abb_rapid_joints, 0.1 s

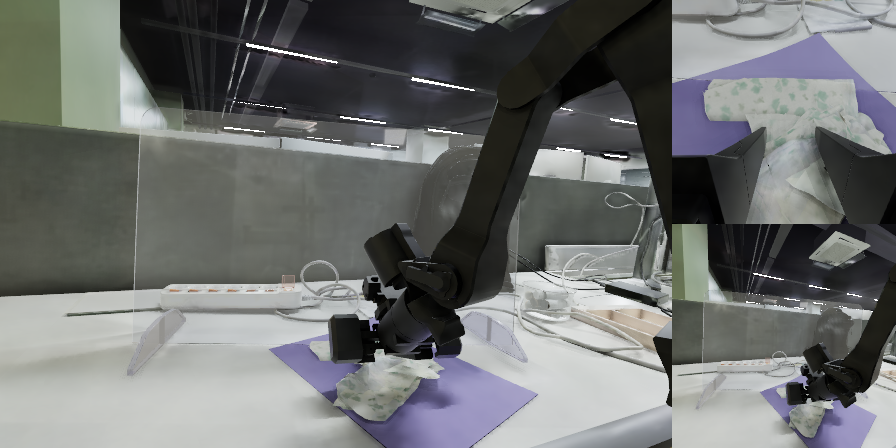R joints 15 107 32 30 19 18, 382 43 28, 73 -15 -66, -19 -98 0, 45. Camera -55 315 270, 92 -39 -8, -38 -92 5
MoveAbsJ [14.9,106.5,31.6,30.3,19.5,17.8], vmax, fine, tool0;
g_MoveTo 45.0;

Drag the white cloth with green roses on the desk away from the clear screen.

MoveAbsJ [14.9,104.8,32.0,28.3,19.5,17.8], vmax, fine, tool0;
g_MoveTo 77.4;
